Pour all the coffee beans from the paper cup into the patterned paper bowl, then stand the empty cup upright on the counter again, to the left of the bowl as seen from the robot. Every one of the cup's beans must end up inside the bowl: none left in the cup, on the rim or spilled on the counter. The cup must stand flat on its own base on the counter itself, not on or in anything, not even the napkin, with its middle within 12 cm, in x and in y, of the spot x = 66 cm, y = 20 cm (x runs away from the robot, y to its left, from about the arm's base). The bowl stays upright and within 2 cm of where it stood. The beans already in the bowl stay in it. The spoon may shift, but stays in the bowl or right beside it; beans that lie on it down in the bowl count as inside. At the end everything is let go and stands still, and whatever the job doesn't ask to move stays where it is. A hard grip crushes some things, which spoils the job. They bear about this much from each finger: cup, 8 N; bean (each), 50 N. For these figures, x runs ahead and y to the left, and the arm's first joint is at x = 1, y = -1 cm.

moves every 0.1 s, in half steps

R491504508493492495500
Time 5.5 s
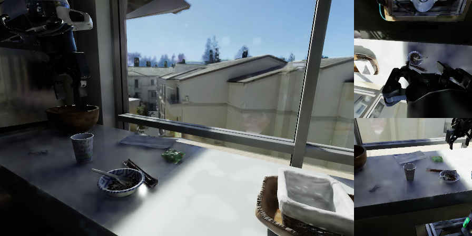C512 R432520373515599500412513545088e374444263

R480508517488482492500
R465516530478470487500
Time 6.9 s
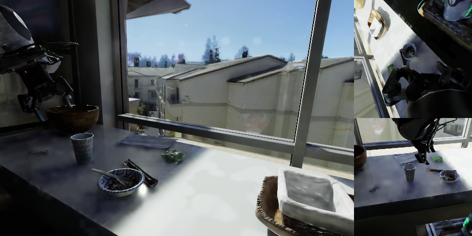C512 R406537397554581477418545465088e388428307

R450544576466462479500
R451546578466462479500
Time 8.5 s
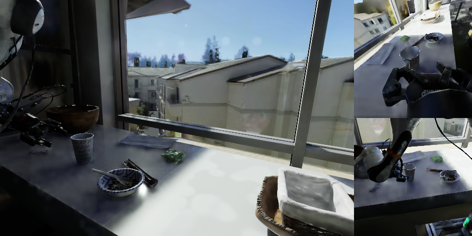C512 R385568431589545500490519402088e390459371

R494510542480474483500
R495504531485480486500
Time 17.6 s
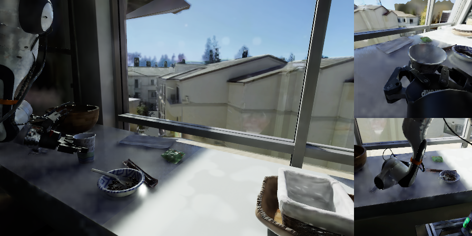C512 R407580444588534533535499406078e395459371

R519442491514506504500
R528430486528512510500
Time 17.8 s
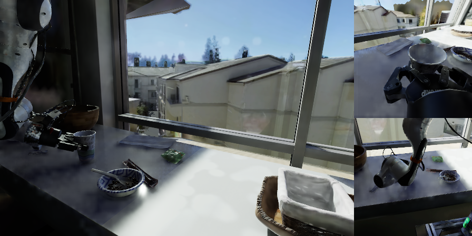C512 R408576444589534532533501406078e395457370

R543432479540516515500
R552440471546520519500
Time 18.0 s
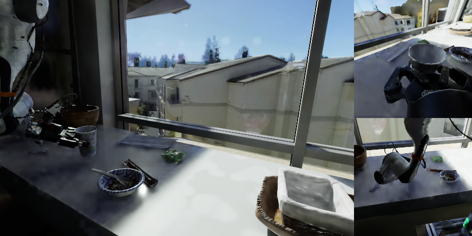C512 R410571443589534531529510405078e396453367

R562450464550520520500
R566458461550520520500
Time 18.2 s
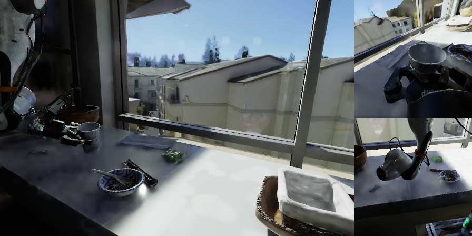C512 R414568441589534529523522405078e397449363

R574466457550520520500
R578470456551520519500
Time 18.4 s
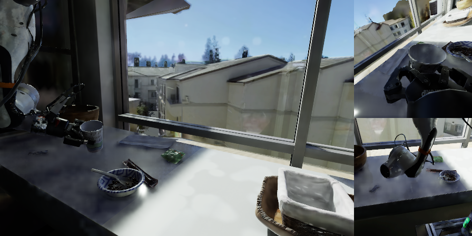C512 R420566438589535528516533407078e399446360

R582476454551520519500
R585480455551520519500
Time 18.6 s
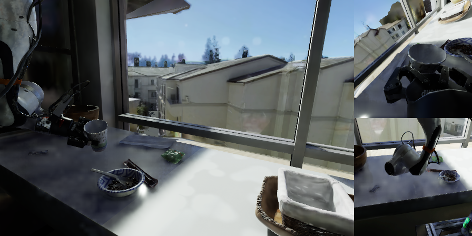C512 R424565436590535527511541410078e400444357

R587484456553520518500
R588488458553518515500
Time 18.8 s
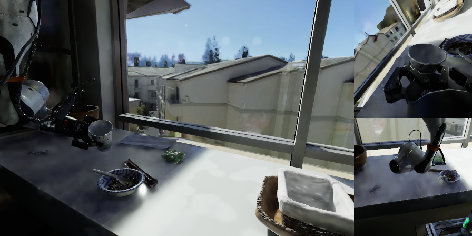C512 R432564431590536524501554416078e402441353

R586496459553518515500
R585502460553516515500
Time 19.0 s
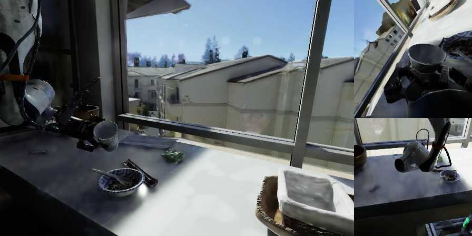C512 R439564428590536523494564423078e404440351

R583508462553516515500
R577512467549516513500
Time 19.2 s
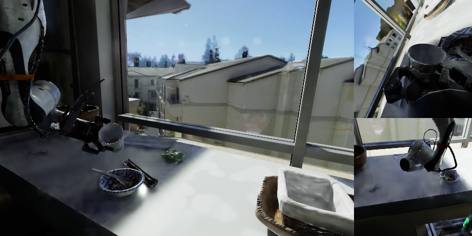C512 R445565425590537522488572432078e405439350

R557508477539510511500
R546510483535508509500
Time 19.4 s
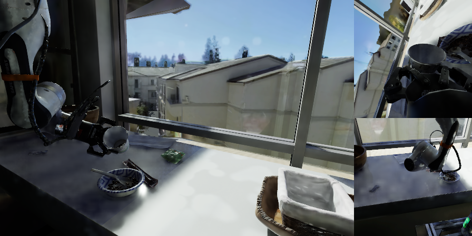C512 R450566423590537521484576437078e407439349

R536510490532506509500
R533510489529506506500
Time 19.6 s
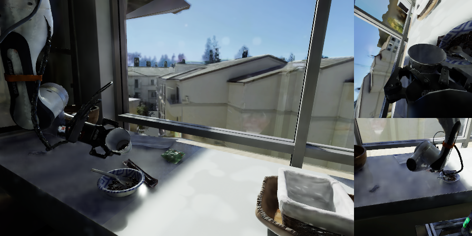C512 R453567421590537521480581444078e408439349

R530510492527504506500
R523508496522502504500
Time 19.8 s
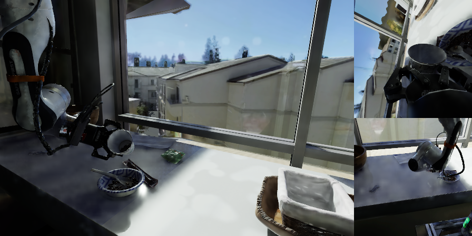C512 R455568420590537521478583449078e408439349

R520510498520502504500
R516510500518502505500
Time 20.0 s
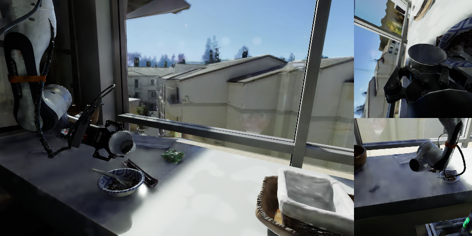C512 R456568419591537521476585452078e409439348

R517512501517500504500
R517514501517500504500
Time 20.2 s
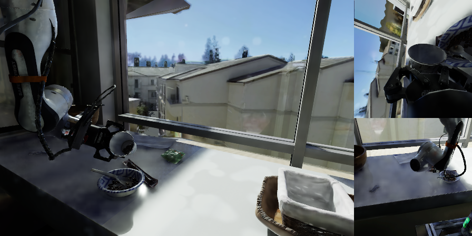C512 R457569418591537520475586455078e409439348

R518516500517500504500
R513514502514500504500
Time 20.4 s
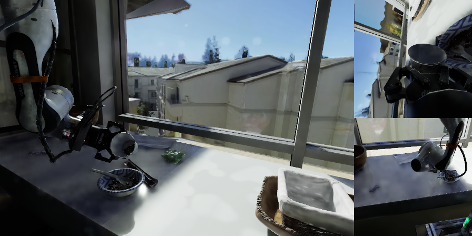C512 R459569418591537520474587458078e410439348

R508512506511498504500
R505512509507496502500
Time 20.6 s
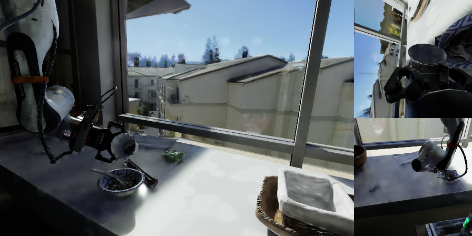C512 R459569417591537520473587459078e410439348

R504510510507496502500
R504510510507496502500
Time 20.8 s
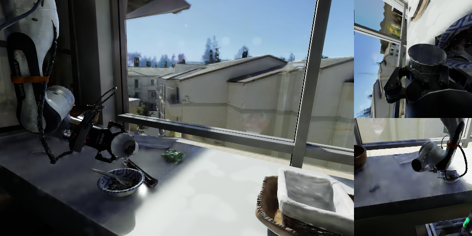C512 R459569418590537521473587459078e410439348

R502510509506496500500
R502510506
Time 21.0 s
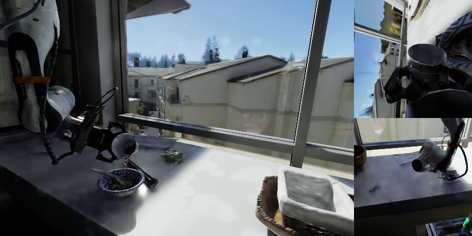C512 R459570418590537522474588460078e410439348

R501510504
R498506504
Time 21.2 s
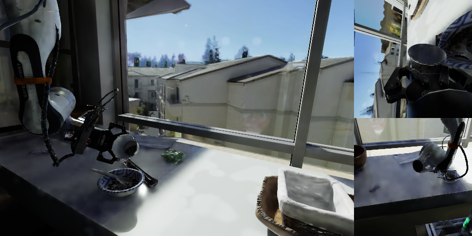C512 R460571418590537523474588461078e411439349

R497502503
R495498504
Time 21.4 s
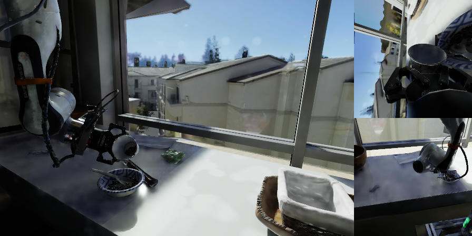C512 R460571418590537523473588461078e411440349

R498496504
R500496503
